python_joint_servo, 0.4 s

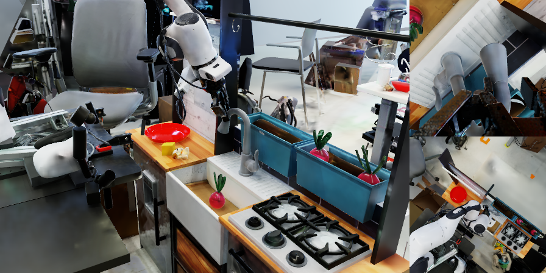R joints 15 46 -25 -105 76 160 -30, 685 -134 292, 42 4 -91, 57 76 30, 40. Camera 48 -1166 735, 44 81 -39, 88 -48 0
arm.servo_j([0.255, 0.799, -0.430, -1.841, 1.327, 2.800, -0.523])
arm.gripper.move(0.040)

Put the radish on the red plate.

arm.servo_j([0.268, 0.809, -0.446, -1.840, 1.308, 2.820, -0.493])
